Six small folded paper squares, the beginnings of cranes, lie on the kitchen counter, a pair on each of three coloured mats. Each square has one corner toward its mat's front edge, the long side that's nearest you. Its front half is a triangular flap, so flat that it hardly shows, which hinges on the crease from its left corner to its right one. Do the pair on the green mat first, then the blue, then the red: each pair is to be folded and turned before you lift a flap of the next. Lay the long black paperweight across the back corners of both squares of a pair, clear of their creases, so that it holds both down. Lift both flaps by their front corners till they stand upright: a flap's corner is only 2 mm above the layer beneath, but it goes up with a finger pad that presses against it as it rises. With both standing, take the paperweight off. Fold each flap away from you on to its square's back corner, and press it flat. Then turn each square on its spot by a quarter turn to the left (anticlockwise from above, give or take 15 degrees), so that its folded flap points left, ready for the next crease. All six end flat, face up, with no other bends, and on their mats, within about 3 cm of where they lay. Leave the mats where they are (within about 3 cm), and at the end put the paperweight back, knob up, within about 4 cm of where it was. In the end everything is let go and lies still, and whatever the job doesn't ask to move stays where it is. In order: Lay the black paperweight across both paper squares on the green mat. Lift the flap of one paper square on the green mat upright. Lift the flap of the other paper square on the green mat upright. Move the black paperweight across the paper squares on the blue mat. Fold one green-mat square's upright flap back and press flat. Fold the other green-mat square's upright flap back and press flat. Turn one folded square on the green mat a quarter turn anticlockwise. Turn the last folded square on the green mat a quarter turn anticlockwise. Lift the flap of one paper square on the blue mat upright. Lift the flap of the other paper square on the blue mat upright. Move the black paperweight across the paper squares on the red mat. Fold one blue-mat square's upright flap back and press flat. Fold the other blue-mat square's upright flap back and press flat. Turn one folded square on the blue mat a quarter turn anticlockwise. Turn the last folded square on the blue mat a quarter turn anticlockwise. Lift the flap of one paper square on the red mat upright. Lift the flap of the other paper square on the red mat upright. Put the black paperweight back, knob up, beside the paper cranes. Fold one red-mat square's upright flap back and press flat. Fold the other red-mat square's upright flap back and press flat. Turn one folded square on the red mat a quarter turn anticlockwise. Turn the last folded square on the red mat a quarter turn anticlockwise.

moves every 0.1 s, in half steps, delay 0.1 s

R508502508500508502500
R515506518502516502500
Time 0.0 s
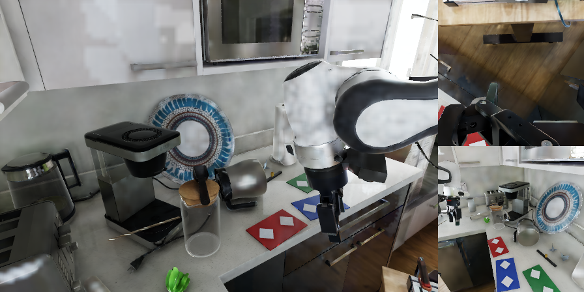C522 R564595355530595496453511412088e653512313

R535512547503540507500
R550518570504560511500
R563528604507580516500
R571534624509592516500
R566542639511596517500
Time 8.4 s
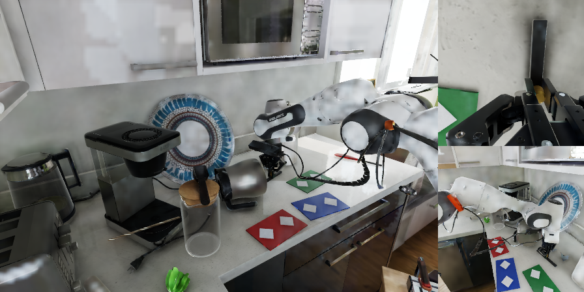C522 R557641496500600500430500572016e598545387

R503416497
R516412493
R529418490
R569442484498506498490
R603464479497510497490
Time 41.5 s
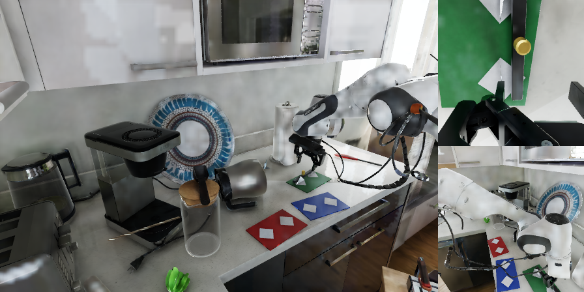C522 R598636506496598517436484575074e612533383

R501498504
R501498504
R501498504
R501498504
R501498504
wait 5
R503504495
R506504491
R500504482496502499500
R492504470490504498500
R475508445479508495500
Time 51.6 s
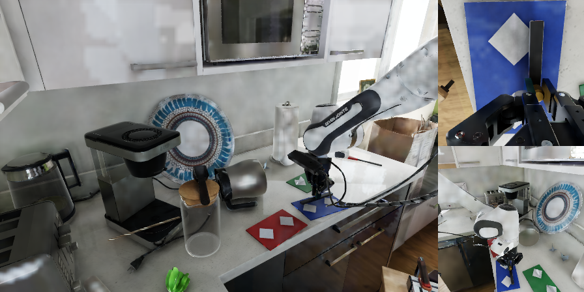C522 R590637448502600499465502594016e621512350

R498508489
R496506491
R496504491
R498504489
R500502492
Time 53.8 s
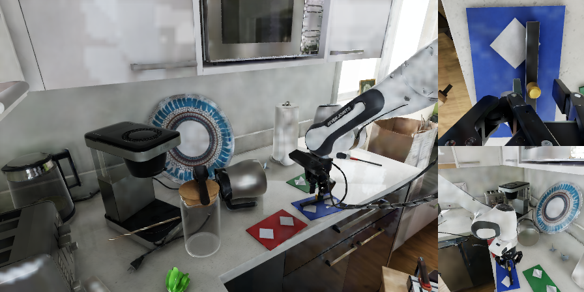C522 R589635447499600501466499594041e622511348

R504460519497464495500
R504478536497440493500
R505494562497406493500
R503506579498386491500
R501512570495408493500
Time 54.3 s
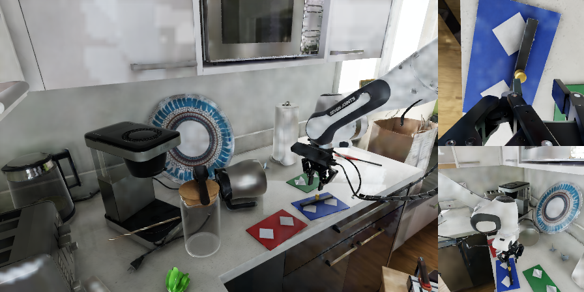C522 R589627451497600503437496578040e624511347

R497518579495400493500
R493518589495386493500
R491516596495372493500
R491516578493400492500
R490518582493396492500
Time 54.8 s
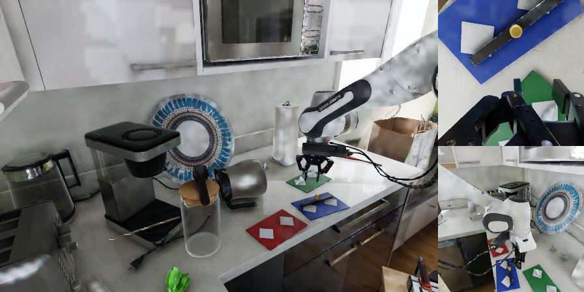C522 R589627464498600503402497519040e618514355

R488518583495390493500
R486516591495378495500
R488520581495398495500
R489526567495420497500
R490532547495450497500
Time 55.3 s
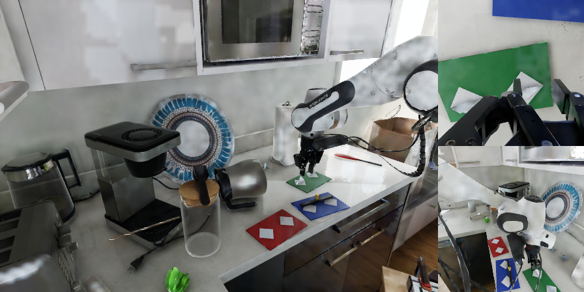C522 R588627476499600503412500453040e615519365

R490534528495472497500
R490528518495488497500
R489522512495494497500
R492516510
R494514511
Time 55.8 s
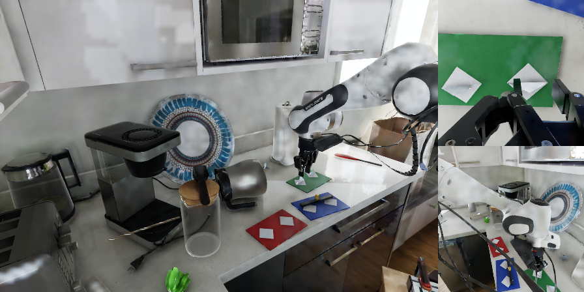C522 R588630480499600502420501440040e613522369

R494514509
R494514509
R496514509
R496510507
R499506506
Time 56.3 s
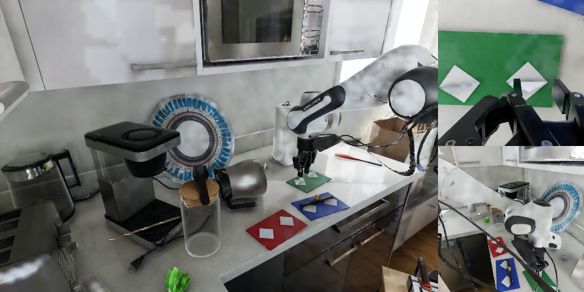C522 R587631480500600500421500439040e613523371

hold
hold
R500496498
R501496496
R501498496
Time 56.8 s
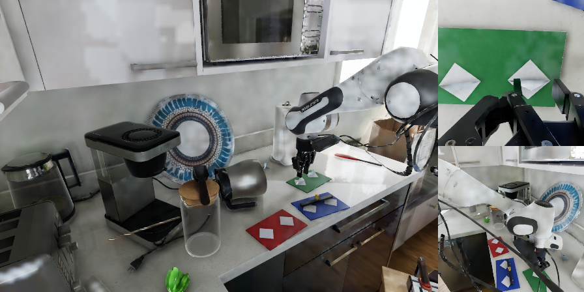C522 R587632481500600500421500439040e612524372

R501498494
R501498494
R501498494
R501498494
R501498494
R501498494
R501498494
R501498494
R501500494
R501500494
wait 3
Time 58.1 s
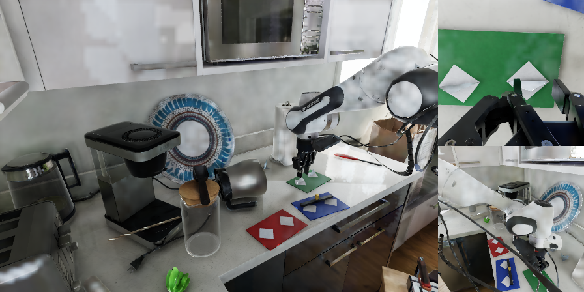C522 R587632481500600500421500439040e612524371

hold
R501504504500500500460
R503506507500500500460
R502508509500500500464
R504510511500500500474
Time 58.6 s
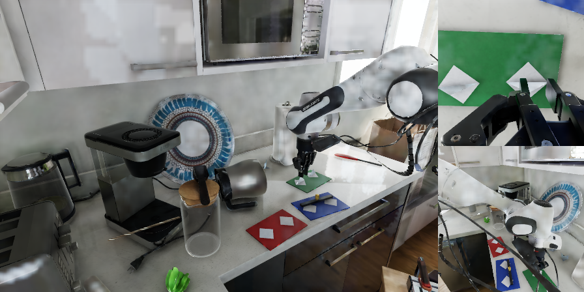C522 R587632480500600499421500439022e612524371

R500516516500500500484
R495520521500500500494
R488526528
R484528535
R480530543
